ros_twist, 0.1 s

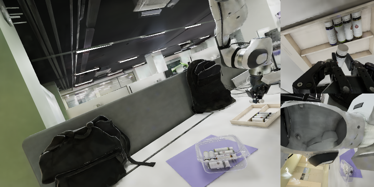R 457 -300 106, 32 -8 -94, 40 91 6, 23. Camera 48 597 431, 89 -46 -5, -44 -81 -37

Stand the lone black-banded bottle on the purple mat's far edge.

twist: {linear: {x: 0.052, y: 0.135, z: 0.030}, angular: {x: 0.33, y: 0.28, z: -0.24}}
gripper: {position: 0.000}
